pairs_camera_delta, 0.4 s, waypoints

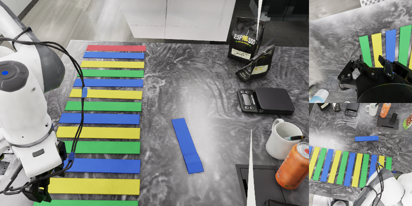R -254 209 651, -3 74 67, 22 -65 73, 66. Camera 711, 1 -72 -70

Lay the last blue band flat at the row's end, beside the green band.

position x=+164 y=-52 z=+51 rotation rx=-1.8 ry=+20.2 rz=+18.3 grip=+1
